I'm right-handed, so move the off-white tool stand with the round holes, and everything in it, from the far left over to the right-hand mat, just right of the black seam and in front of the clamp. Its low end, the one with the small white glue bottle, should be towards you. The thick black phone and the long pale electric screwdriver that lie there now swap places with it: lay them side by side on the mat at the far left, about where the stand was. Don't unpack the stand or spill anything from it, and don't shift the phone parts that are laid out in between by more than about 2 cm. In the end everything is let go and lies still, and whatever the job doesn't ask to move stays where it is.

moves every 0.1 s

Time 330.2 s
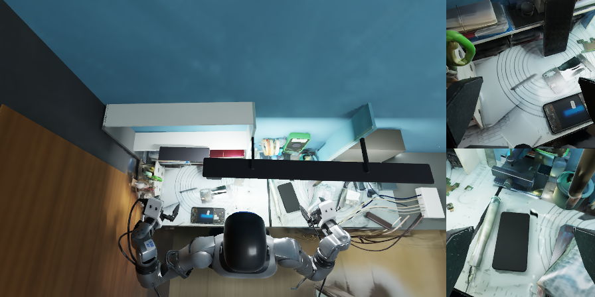C570 R584730276471556578594501534082e582730215 L448717278530562572593498463082e439711214

R494508501495498502500
R489517503490495504500
R480529505482492507487
R475538506477490509487
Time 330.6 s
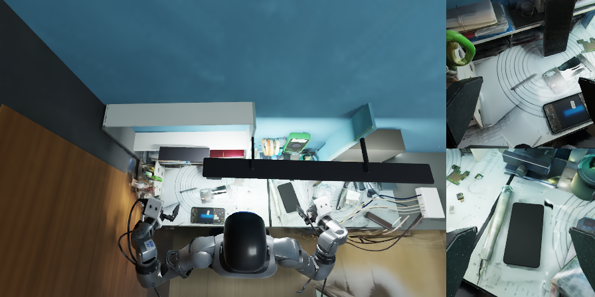C570 R581735277465563569592509538076e583729216 L448717278530562572593498463082e439711214

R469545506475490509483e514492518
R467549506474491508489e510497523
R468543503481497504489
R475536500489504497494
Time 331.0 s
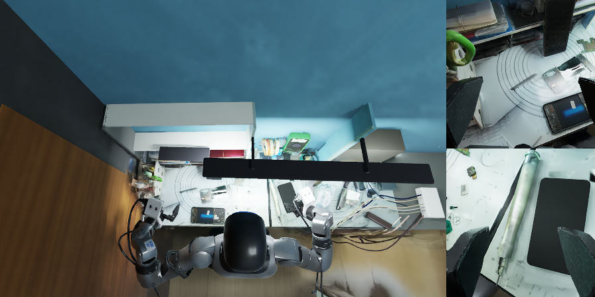C570 R570753279456577545588527539056e586729223 L448717278530562572593498463082e439711214

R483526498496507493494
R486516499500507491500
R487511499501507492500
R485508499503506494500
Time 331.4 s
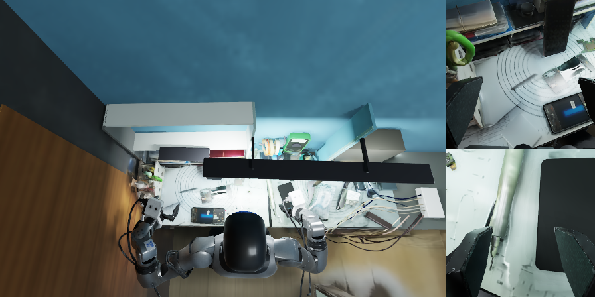C570 R566760278470582548594518529051e582732222 L448717278530562572593498463082e439711214

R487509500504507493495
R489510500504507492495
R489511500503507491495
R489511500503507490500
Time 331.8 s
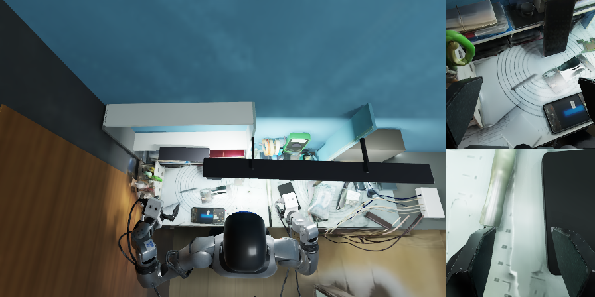C570 R563765278483583554598508519045e577737220 L448717278530562572593498463082e439711214

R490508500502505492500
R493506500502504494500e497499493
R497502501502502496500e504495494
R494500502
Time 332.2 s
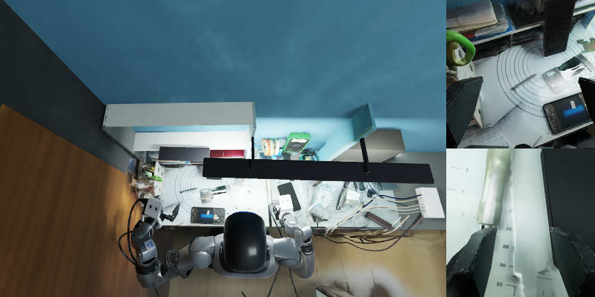C570 R561767277492583555599500514045e574738218 L448717278530562572593498463082e439711214

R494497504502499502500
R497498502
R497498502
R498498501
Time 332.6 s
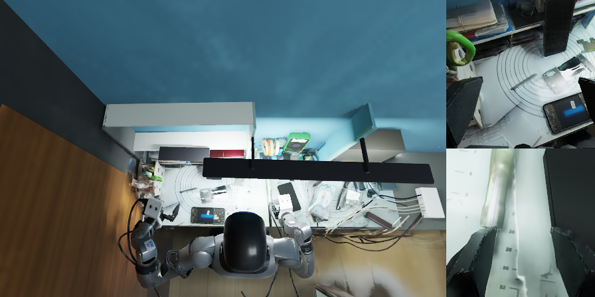C570 R561767277492583555599501514045e574738218 L448717278530562572593498463082e439711214

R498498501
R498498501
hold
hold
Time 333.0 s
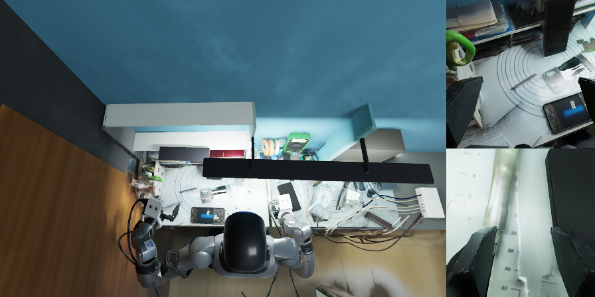C570 R560767278491582556599501515045e574738218 L448717278530562572593498463082e439711214

hold
hold
R498500503500501500500
R496500506500502500500
R494501510500504500500
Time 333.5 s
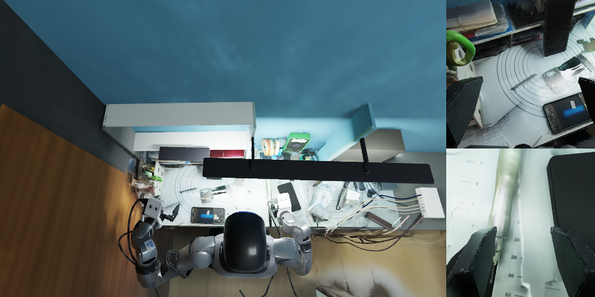C570 R559766280491581557599501513045e572740221 L448717278530562572593498463082e439711214

R493502512499506500500e495508518
R489502516498507500500e497506522
R484503519498508501500
R483508518498507502500
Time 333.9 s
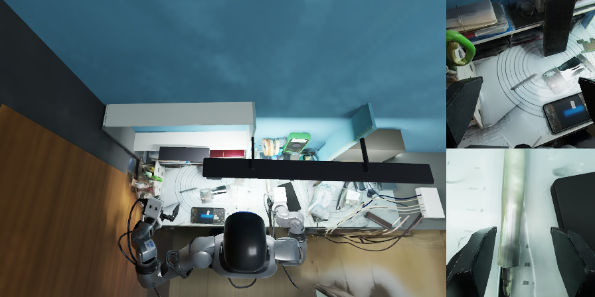C570 R555766286497581558600501505045e570743228 L448717278530562572593498463082e439711214

R487514514498506501500
R495517508498504499500e503499502
R500517505499503498500e511495496
R500515503
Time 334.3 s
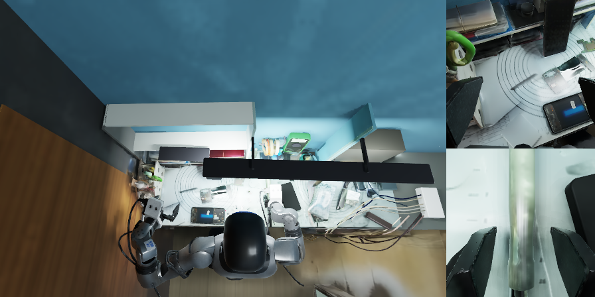C570 R553772289499583556600501500045e569743230 L448717278530562572593498463082e439711214

R498512503
R500508502
R502506501
R501503501501500499464
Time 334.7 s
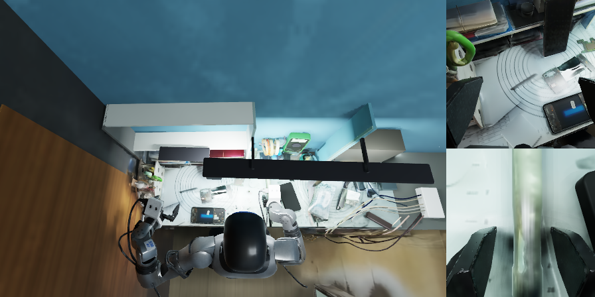C570 R552775289499583556600501500037e570743229 L448717278530562572593498463082e439711214

R502502501501500499464
R501501501501500499479
R501501501500500499486
R501500500500500499486
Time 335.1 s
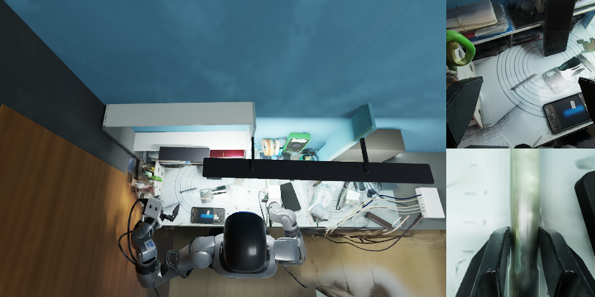C570 R553775289499582557600501499023e571742228 L448717278530562572593498463082e439712214

R501500500500500499486
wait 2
R499492489500495503490 L508508501500504500500
R498484477500491506490 L516516502501507500500
R492478476499483510490 L529530503502514500500
R486476483499477514490 L538539503501519500500e510519489
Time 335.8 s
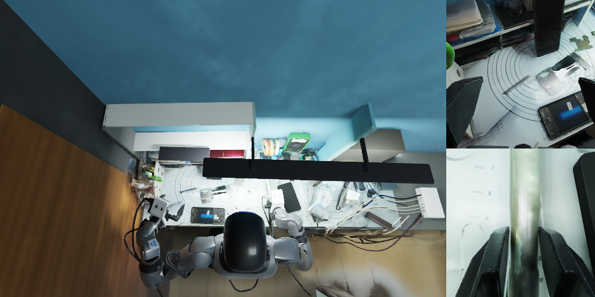C570 R553771282487583554599506513023e576738224 L454724279538560570589497454082e440717213

R484481488498474514490e532474501 L542542503501521501500e510516490
R484485489497474514490e530473504 L542540504502521501500
R483487494497474513490 L541537503503522501500
R483488497498475512490 L540535503503522500500
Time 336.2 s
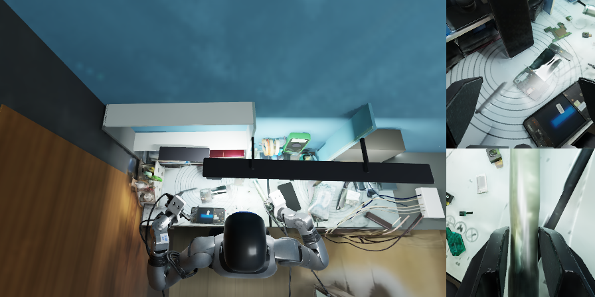C570 R547766278458582540587523544023e586730227 L467737281554559561576499435082e443722212

R485490499498475509490 L540531501502524499493
R483492497498473508490 L541528499502526498493
R481493500499472506490 L538521497502527498489
R480495501499471504490 L536516496502528497492e491499524
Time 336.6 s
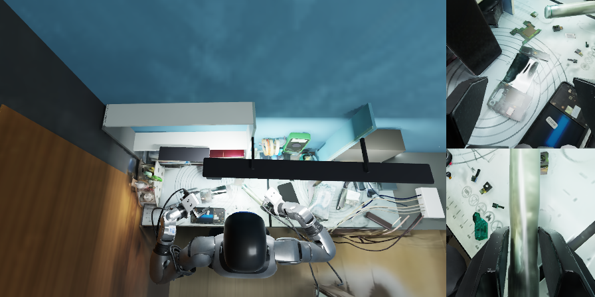C570 R541763277441578519564531570023e590724236 L480746282571556544553500415071e442725218

R478496502499471502490 L534512495502528497488e491498528
R479498502499471501490 L533511494501528496491
R479499501499471500490 L533509494501527495488
R480500501499472500490 L532510493500527496492
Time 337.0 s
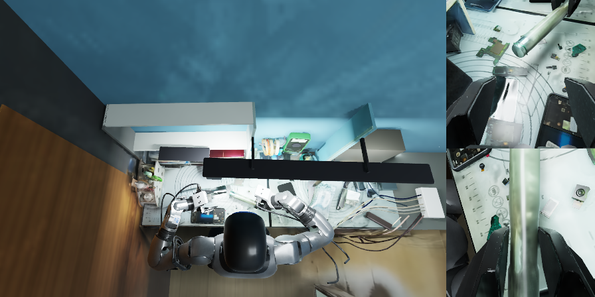C570 R532762277437578496534532589023e589721249 L492749282584551520523501403057e440726228

R482500501500474500490 L528510492500524496490
R483500501500476501490 L524510492499522497493
R488499502500483500490 L517507493499516498495
R491499503501488501490 L513504494500512499500
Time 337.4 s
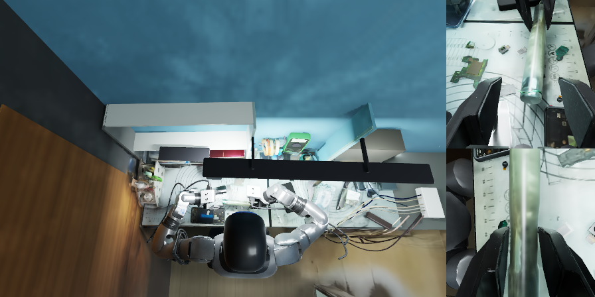C570 R527762277441578479510533594023e585720258 L499752281587549502501501400048e441729238

R495498504501494501490 L507501495500506499500
R497497506502498501490 L505498497501504499500
R498495506 L503497499
R498495506 L503497499
